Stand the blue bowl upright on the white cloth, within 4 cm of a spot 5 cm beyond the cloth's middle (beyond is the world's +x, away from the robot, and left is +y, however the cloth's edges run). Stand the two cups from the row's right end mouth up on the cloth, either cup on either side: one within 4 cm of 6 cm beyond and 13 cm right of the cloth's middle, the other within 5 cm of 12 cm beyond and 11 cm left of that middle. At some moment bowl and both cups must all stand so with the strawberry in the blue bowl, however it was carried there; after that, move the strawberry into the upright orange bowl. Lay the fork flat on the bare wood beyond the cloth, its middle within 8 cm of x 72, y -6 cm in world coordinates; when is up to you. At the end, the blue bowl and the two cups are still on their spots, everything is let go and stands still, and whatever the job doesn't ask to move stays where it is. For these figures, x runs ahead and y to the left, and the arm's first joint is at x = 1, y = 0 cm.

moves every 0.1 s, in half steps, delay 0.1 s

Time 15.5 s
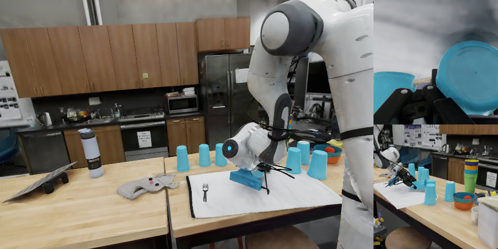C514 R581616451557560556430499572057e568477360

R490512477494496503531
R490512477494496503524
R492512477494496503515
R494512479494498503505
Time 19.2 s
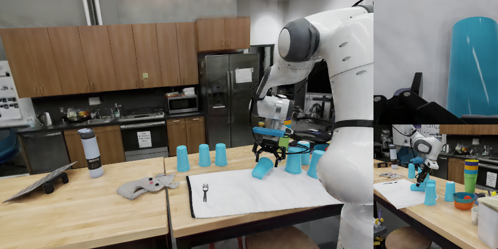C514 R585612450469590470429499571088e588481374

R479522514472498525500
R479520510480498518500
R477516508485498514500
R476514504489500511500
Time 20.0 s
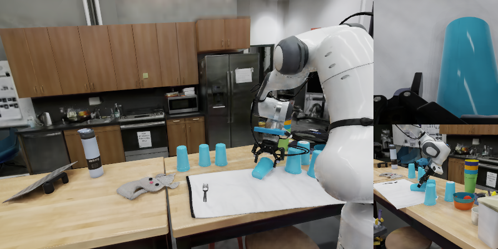C514 R584613451460582460429499570088e589488383

R496508500
hold
hold
R500496500
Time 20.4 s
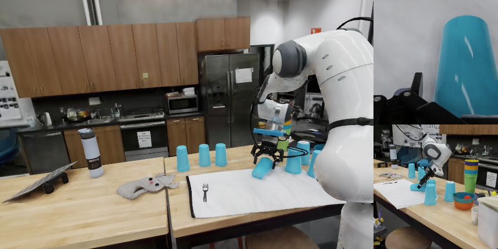C514 R583615452458581458429500570088e590490385

R500494498
R500496498
R500496496
R500496496
R500496496
R500496496
R500496496
R502498498
R504500498500502498500
R508504501
R513506505500504498500
R517510508500506498493
R519512512500506498493
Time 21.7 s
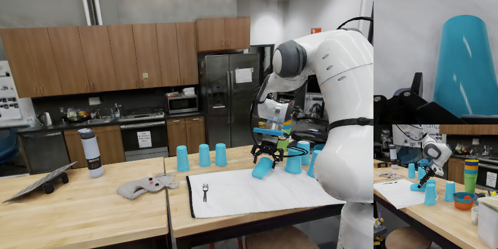C514 R583615452458581458429499570088e590490385

R517512512500506498494
R514514515
R509514513500504498460
R507514513500504498460
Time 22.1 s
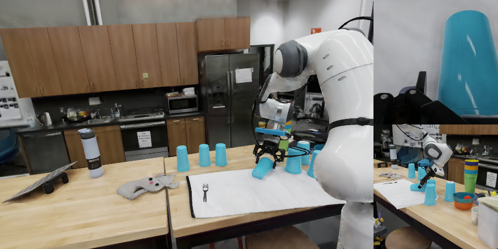C514 R585615452457581459430499571081e591490385

R507514513500504498460
R507514513500504498460
R507514511500502498460
R507514511500502498460
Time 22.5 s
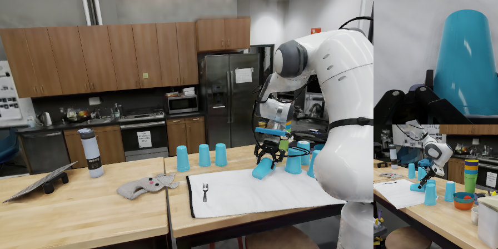C514 R585615452457581459430499572068e591490385

R507514511500502498460
R505514510
R505514508
R502514504
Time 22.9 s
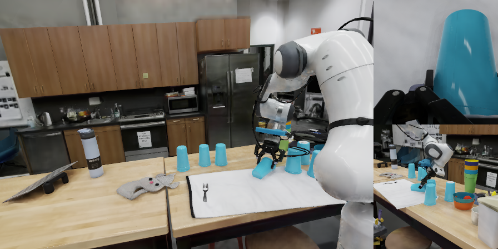C514 R586615453457581460431499572067e591491385

R502514504
R502508502502500496490
R502502504505500491490
R504486504512500483490
R504470504521500474490
R504454498527500467490
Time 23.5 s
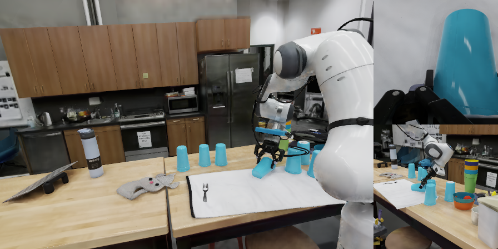C514 R586615455458582462431499573068e590490385

R500438484529500465490
R497436472523500472490
R497442466520500480490
R500458464513498487490
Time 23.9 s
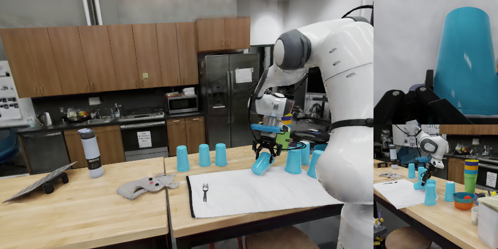C514 R586611459470591471431500573067e588485379

R503474466507498491490
R505486467503498494490
R503490472503498494490
R501490474503498494490
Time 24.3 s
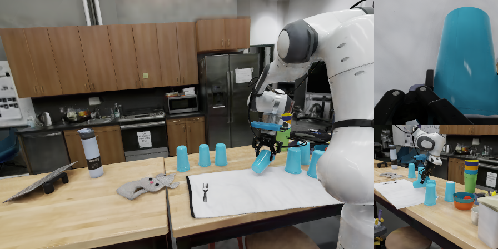C514 R586607457473593475432499573067e587481373

R500488476504498496490
R498486478
R498488482
R501492488
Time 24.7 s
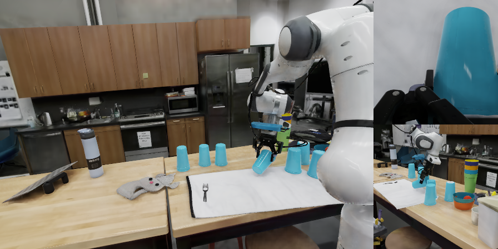C514 R586607456475594476431500573067e587480372

R501498494
hold
R500504502
R500504504
